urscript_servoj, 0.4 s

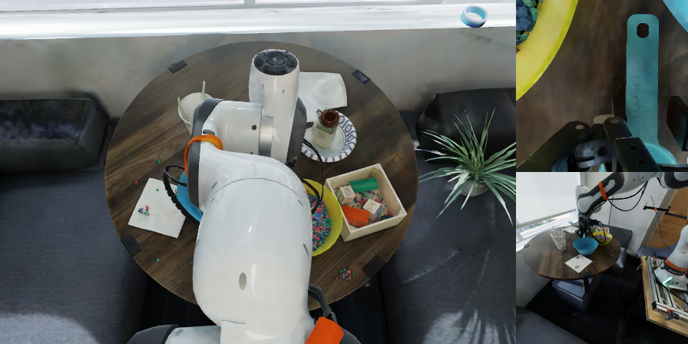R joints 1 34 -5 -91 3 126 23, 696 -32 23, 0 1 -100, 48 88 0, 36. Camera 275 -13 796, 46 1 -89, 1 -100 0
servoj([0.0242, 0.5939, -0.0884, -1.5865, 0.0609, 2.1971, 0.4041])
rq_move(151)

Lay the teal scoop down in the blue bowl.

servoj([0.0267, 0.5854, -0.0907, -1.5951, 0.0562, 2.1970, 0.4073])
